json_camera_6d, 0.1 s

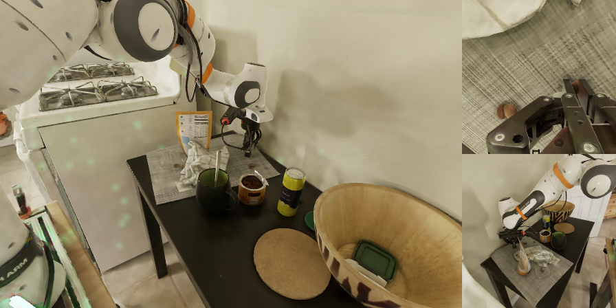R 69 -4 957, -5 85 53, 26 -50 83, 13. Camera 519, 5 -84 -53
{"arm": {"position": [0.069, -0.004, 0.957], "rotation": [-0.965, -0.174, 0.195, 0.258, -0.501, 0.826], "gripper": 0.013}}

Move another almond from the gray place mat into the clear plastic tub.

{"arm": {"position": [0.068, -0.026, 0.938], "rotation": [-0.968, -0.168, 0.187, 0.247, -0.500, 0.830], "gripper": 0.001}}
